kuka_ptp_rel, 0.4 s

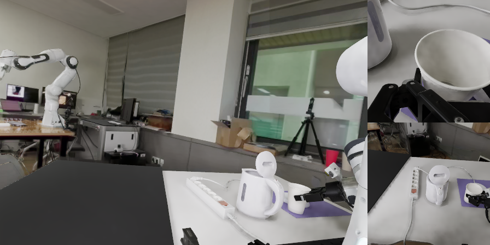R joints -105 78 50 -109 21 152 50, 480 -369 69, 77 43 -47, 49 -87 1, 78. Camera -154 377 364, 96 -29 -5, -28 -95 12

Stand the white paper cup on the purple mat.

PTP_REL {A1 0.01, A2 -0.03, A3 -0.03, A4 0.02, A5 0.05, A6 -0.05, A7 -0.03}
GRIP(78.5)
